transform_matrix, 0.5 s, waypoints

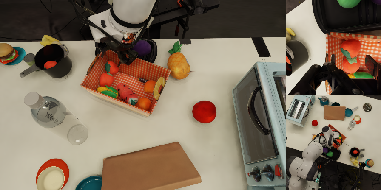R 389 -320 114, -27 -26 -93, 65 66 -38, 61. Camera 806 -366 631, -42 16 -89, 38 92 -2
matrix: -0.710 0.651 -0.271 0.389 0.705 0.659 -0.264 -0.320 0.007 -0.378 -0.926 0.114; gripper: 0.061

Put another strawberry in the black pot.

matrix: -0.709 0.654 -0.264 0.382 0.705 0.657 -0.267 -0.328 -0.001 -0.375 -0.927 0.043
